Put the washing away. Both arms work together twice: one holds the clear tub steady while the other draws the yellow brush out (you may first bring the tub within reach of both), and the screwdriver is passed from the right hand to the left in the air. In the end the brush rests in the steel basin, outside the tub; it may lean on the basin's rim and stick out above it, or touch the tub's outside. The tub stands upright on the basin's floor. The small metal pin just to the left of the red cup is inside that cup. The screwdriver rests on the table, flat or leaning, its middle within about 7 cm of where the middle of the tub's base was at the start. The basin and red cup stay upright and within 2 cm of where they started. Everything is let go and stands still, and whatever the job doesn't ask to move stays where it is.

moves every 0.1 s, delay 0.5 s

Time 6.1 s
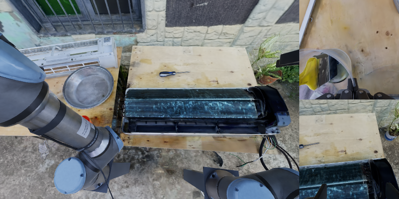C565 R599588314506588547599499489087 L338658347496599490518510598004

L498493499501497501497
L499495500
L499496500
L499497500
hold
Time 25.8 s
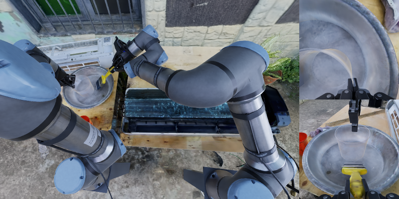C565 R432664369422556471464499593020 L375674351507600502402508481004

hold
hold
R500498500
hold
hold
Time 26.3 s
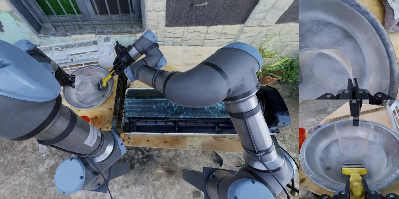C565 R432670368422556471464500593020 L375674351507600502402508481004

R500498500
R500498500
R500498500
R499502500
R497510500
R496515499
R496515499
R497513499
R498509500
R499506500
R499504500
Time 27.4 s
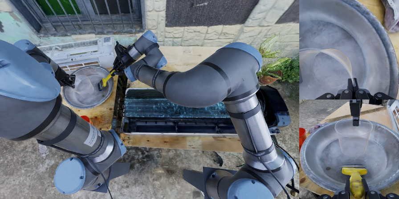C565 R432670368422556471464499593020 L375674351507600502402508481004

R500503500
hold
hold
hold
hold
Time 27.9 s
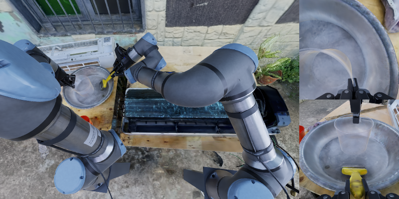C565 R431673368422556471464500593020 L375674351507600502402508481004

R500499500500500500540 L500500500500500500521
R500499500500500500540 L500500500500500500521
R501499500500500500540 L500500500500500500521
R501499500500500500540 L500500500500500500521
R503493501500500500540 L500494500500500500509
R504488502500500500540 L499488500
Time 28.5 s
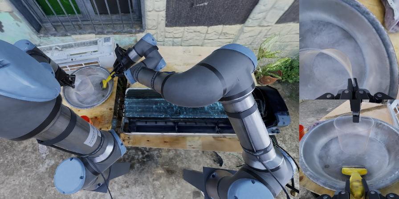C565 R431673368422556471464500593020 L375674351507600502402508481004

R505485502500500500533 L499485500
R506481503500500500527 L498480500
R507480503500500500525 L498478500
R507481503500500500514 L498479500
R507479503 L498478500
